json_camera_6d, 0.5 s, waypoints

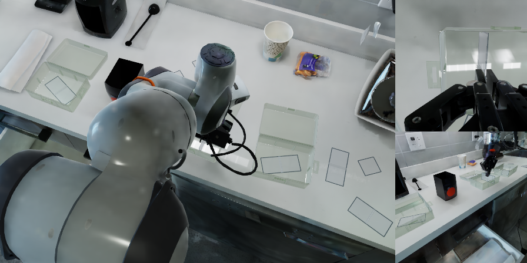R 26 1 1012, -3 45 89, -92 -37 15, 5. Camera 962, 0 -45 -89
{"arm": {"position": [0.026, 0.001, 1.012], "rotation": [-0.398, 0.814, -0.422, -0.917, -0.370, 0.152], "gripper": 0.005}}

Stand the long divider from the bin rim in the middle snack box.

{"arm": {"position": [0.028, -0.001, 1.021], "rotation": [-0.398, 0.816, -0.420, -0.917, -0.368, 0.154], "gripper": 0.000}}
